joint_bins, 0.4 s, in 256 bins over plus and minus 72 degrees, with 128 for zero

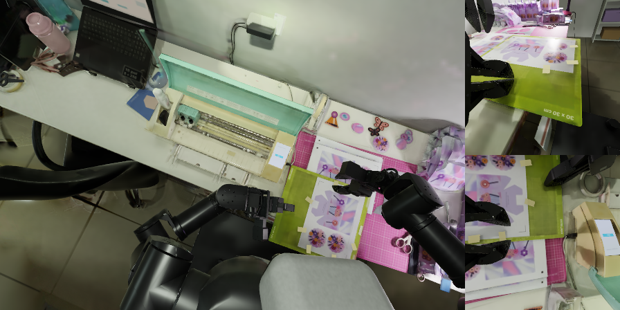R joints -64 -55 83 -107 -16 43 50, 433 -189 88, 5 28 -96, 100 -2 4, 30. L joints 1 22 -33 -101 -80 -39 -37, 281 -75 20, 17 -69 -70, -16 68 -71, 0. Camera 167 146 1051, 22 8 -97, 36 -93 0

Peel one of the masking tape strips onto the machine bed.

125 127 136 156 144 94 141 84 128 128 128 128 128 128 128 0
